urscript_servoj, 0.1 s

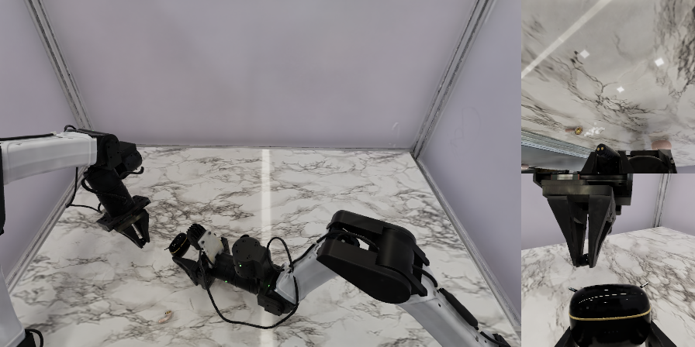R joints 65 141 74 63 0 -1, 262 158 70, 42 90 -7, 91 -42 4, 52. L joints -15 108 79 -72 24 -66, 277 256 88, -25 -34 -91, 80 -59 0, 17. Camera -158 -6 673, 75 -1 -66, 0 -100 2
servoj([1.1422, 2.4634, 1.2861, 1.1053, 0.0004, -0.0223]) # right
rq_move(113) # right
servoj([-0.2602, 1.8864, 1.3865, -1.2556, 0.4109, -1.1570]) # left
rq_move(208) # left

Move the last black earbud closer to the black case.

servoj([1.1430, 2.4641, 1.2834, 1.1091, 0.0008, -0.0201]) # right
rq_move(144) # right
servoj([-0.2903, 1.9008, 1.2997, -1.0795, 0.1993, -1.1892]) # left
rq_move(213) # left
